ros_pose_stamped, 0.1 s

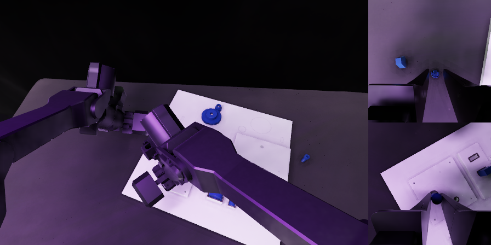R 350 71 54, 27 25 -93, 67 -74 0, 14. L 496 226 31, 47 -2 -88, -5 -100 0, 23. Camera 153 27 540, 58 4 -82, 6 -100 0
right_pose: {position: {x: 0.3501, y: 0.0713, z: 0.0535}, orientation: {x: -0.916, y: -0.354, z: -0.176, w: 0.067}}
right_gripper: {position: 0.0140}
left_pose: {position: {x: 0.4959, y: 0.2264, z: 0.0312}, orientation: {x: 0.971, y: -0.024, z: 0.240, w: 0.006}}
left_gripper: {position: 0.0234}

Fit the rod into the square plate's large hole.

right_pose: {position: {x: 0.3511, y: 0.0724, z: 0.0526}, orientation: {x: -0.915, y: -0.356, z: -0.175, w: 0.069}}
right_gripper: {position: 0.0096}
left_pose: {position: {x: 0.4960, y: 0.2267, z: 0.0255}, orientation: {x: 0.971, y: -0.023, z: 0.238, w: 0.006}}
left_gripper: {position: 0.0232}
